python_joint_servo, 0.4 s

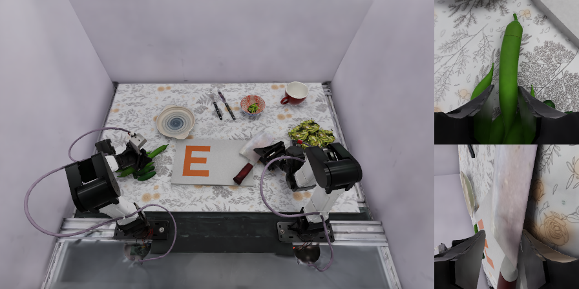R joints 10 101 14 62 -20 73, 320 -155 32, 78 49 -40, -25 -33 -91, 43. L joints 27 88 30 0 53 51, 303 329 24, 66 -55 -51, -64 -77 0, 29. Camera -198 2 934, 53 2 -85, 2 -100 -2
right.servo_j([0.173, 1.764, 0.248, 1.077, -0.350, 1.276])
right.gripper.move(0.043)
left.servo_j([0.475, 1.533, 0.526, 0.005, 0.918, 0.892])
left.gripper.move(0.029)

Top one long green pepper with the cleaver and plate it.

right.servo_j([0.194, 1.766, 0.275, 1.060, -0.306, 1.285])
right.gripper.move(0.044)
left.servo_j([0.474, 1.552, 0.522, 0.019, 0.908, 0.880])
left.gripper.move(0.000)
